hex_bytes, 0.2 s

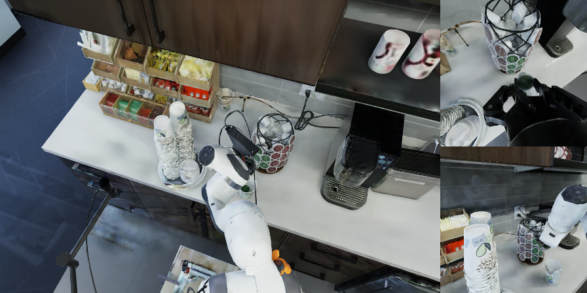R 124 1118 603, 49 80 35, 65 -7 -76, 47. Camera 1337, 0 85 52, 100 0 0

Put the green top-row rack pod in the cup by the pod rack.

72A88282A83261C7EB934
